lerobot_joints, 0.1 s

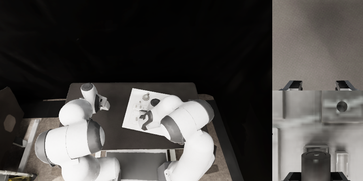R joints 36 16 -10 -154 16 169 69, 372 -98 56, 0 0 -100, -24 -97 0, 32. L joints 4 -4 4 -151 0 147 67, 423 311 180, 0 0 -100, -24 -97 0, 39. Camera -81 49 1200, 54 -2 -84, -3 -100 1
{"right_j1.pos": 36.1, "right_j2.pos": 15.8, "right_j3.pos": -10.5, "right_j4.pos": -153.9, "right_j5.pos": 16.1, "right_j6.pos": 168.8, "right_j7.pos": 69.4, "right_grip.pos": 42, "left_j1.pos": 4.4, "left_j2.pos": -3.8, "left_j3.pos": 4.0, "left_j4.pos": -150.9, "left_j5.pos": 0.5, "left_j6.pos": 147.1, "left_j7.pos": 67.0, "left_grip.pos": 50}

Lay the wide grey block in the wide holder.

{"right_j1.pos": 36.2, "right_j2.pos": 16.1, "right_j3.pos": -10.7, "right_j4.pos": -153.6, "right_j5.pos": 15.5, "right_j6.pos": 168.7, "right_j7.pos": 69.8, "right_grip.pos": 0, "left_j1.pos": 4.4, "left_j2.pos": -3.8, "left_j3.pos": 4.0, "left_j4.pos": -150.9, "left_j5.pos": 0.5, "left_j6.pos": 147.1, "left_j7.pos": 67.0, "left_grip.pos": 51}
